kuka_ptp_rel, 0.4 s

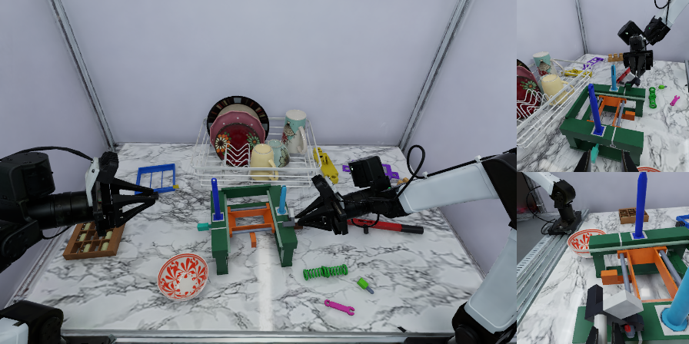R joints 26 98 45 11 -68 -33, 246 -103 141, -17 95 -25, 98 14 -12, 9. L joints -13 38 29 -8 50 17, 202 221 259, 43 -88 -19, -90 -42 -7, 24. Camera -186 11 652, 77 -1 -64, 0 -100 2

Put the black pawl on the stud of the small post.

R: PTP_REL {A1 0.74, A2 -1.08, A3 -4.94, A4 9.51, A5 2.94, A6 -7.14}
R: GRIP(0.0)
L: GRIP(23.7)
